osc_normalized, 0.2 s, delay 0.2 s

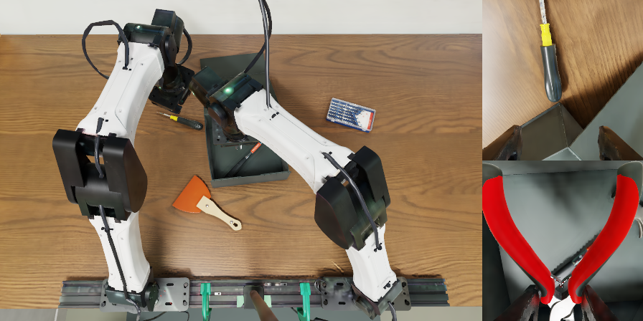R 358 39 109, 16 -3 -99, 7 -100 4, 28. L 448 180 127, 11 -4 -99, 88 -45 12, 45. Camera 64 34 789, 33 0 -94, 0 -100 0

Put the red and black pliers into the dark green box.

[-0.003, -0.001, -0.001, -0.005, 0.000, -0.002, 1.00, 0.006, -0.003, 0.002, 0.006, -0.005, -0.001, 0.01]
